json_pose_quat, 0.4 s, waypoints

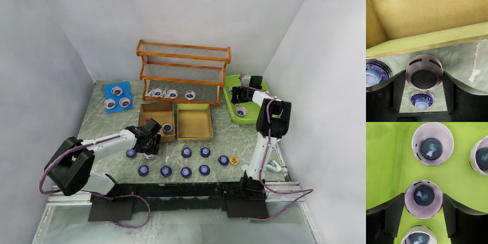R 550 -373 35, 68 14 -72, 20 -98 -1, 64. L 204 159 27, 32 -3 -95, -14 -99 -2, 64. Camera -129 6 854, 53 -3 -85, -2 -100 2
{"right": {"position": [0.550, -0.373, 0.035], "rotation": [0.041, -0.922, -0.093, -0.374], "gripper": 0.064}, "left": {"position": [0.204, 0.159, 0.027], "rotation": [0.001, 0.984, -0.073, 0.161], "gripper": 0.064}}

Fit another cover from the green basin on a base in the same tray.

{"right": {"position": [0.550, -0.373, 0.054], "gripper": 0.050}, "left": {"position": [0.224, 0.153, 0.137], "rotation": [0.041, 0.942, -0.258, 0.211], "gripper": 0.049}}
